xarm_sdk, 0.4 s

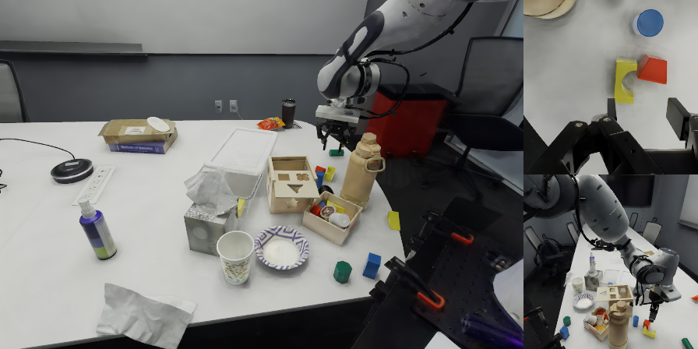R 591 -301 128, -5 3 -100, 93 36 -3, 52. Camera 172 513 609, 57 -59 -57, -71 -71 3
arm.set_servo_cartesian([591.0, -300.6, 127.6, -178.1, -2.4, 110.7])
arm.set_gripper_position(504)

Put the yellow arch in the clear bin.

arm.set_servo_cartesian([589.8, -324.7, 84.1, -179.8, -1.4, 110.3])
arm.set_gripper_position(503)
